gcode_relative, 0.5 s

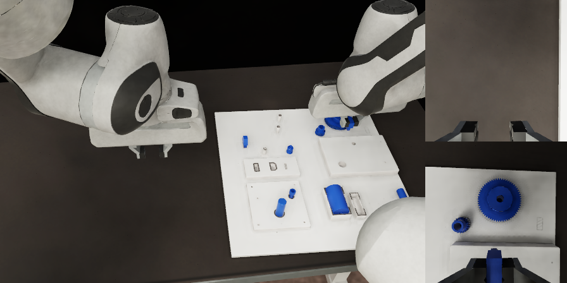R 492 -378 73, 2 -3 -100, -3 -100 3, 12. L 408 57 129, 0 0 -100, -6 -100 0, 27. Camera -98 27 708, 66 -11 -74, -14 -99 2

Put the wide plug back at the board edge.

T1 G91 G1 X18.3 Y-50.8 Z-4.4 A0.1 B0.1 C0.6 S0.0
T2 G91 G1 X0.0 Y0.0 Z0.0 A0.0 B0.0 C0.0 S27.6
